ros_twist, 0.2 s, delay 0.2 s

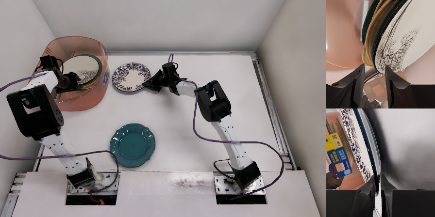R 513 115 22, 46 74 -48, -27 -40 -88, 6. L 461 443 91, 47 12 -87, 84 22 49, 30. Camera -109 11 854, 49 0 -87, 0 -100 0

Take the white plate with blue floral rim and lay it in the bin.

right_twist: {linear: {x: 0.001, y: -0.018, z: 0.059}, angular: {x: 0.00, y: 0.00, z: 0.00}}
right_gripper: {position: 0.000}
left_twist: {linear: {x: -0.022, y: -0.012, z: 0.128}, angular: {x: 0.11, y: -0.19, z: -0.40}}
left_gripper: {position: 0.030}
